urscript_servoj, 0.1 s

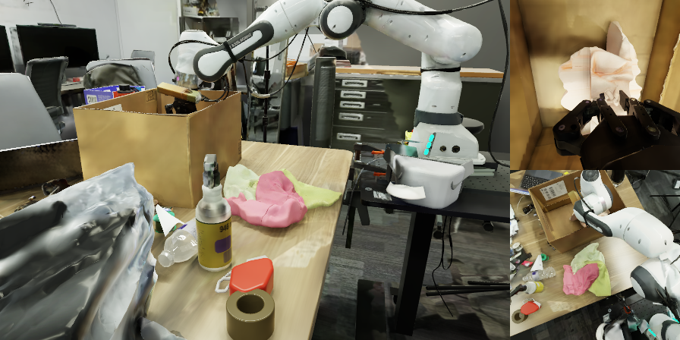R joints 9 64 -1 -56 -3 132 97, 826 120 136, 20 1 -98, 98 5 20, 27. Camera 204 1222 456, 28 -89 -35, -95 -30 0
servoj([0.1597, 1.1238, -0.0215, -0.9760, -0.0502, 2.3020, 1.6887])
rq_move(170)

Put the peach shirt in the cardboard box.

servoj([0.1574, 1.1258, -0.0180, -0.9792, -0.0452, 2.3117, 1.6865])
rq_move(254)
